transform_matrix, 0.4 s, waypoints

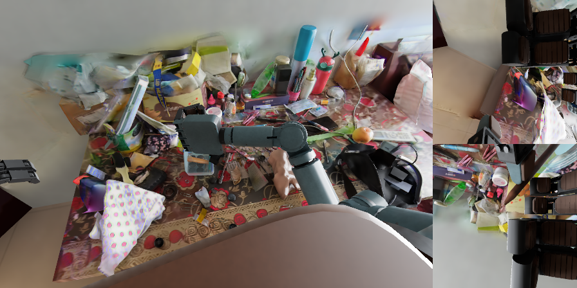R 497 -136 189, 80 -54 -25, -59 -79 -18, 8, tips -71 -82 98, -71 -104 107, -45 -105 99, -14 -81 61, 5 -92 53. L 413 361 213, 25 9 -96, 64 -76 10, 114, tips -78 57 118, -103 184 107, -79 197 103, -12 82 61, 8 92 53. Base. Head -22 49. Camera 58 -22 627, 61 -23 -76, -35 -94 0
right matrix: 0.098 -0.589 0.803 0.497 -0.290 -0.788 -0.543 -0.136 0.952 -0.180 -0.248 0.189; gripper: 0.008; thumb: -0.071 -0.082 0.098; index: -0.071 -0.104 0.107; middle: -0.045 -0.105 0.099; ring: -0.014 -0.081 0.061; little: 0.005 -0.092 0.053
left matrix: 0.723 0.644 0.250 0.413 0.645 -0.759 0.090 0.361 0.248 0.096 -0.964 0.213; gripper: 0.114; thumb: -0.078 0.057 0.118; index: -0.103 0.184 0.107; middle: -0.079 0.197 0.103; ring: -0.012 0.082 0.061; little: 0.008 0.092 0.053
base: 0.000 0.000 0.000
head: -0.383 0.854

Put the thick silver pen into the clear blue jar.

right matrix: 0.101 -0.588 0.802 0.498 -0.291 -0.789 -0.542 -0.126 0.951 -0.179 -0.251 0.171; thumb: -0.072 -0.082 0.099; middle: -0.045 -0.104 0.098
left matrix: 0.722 0.645 0.250 0.413 0.646 -0.758 0.090 0.361 0.248 0.097 -0.964 0.213; gripper: 0.116; index: -0.103 0.183 0.107
head: -0.381 0.854
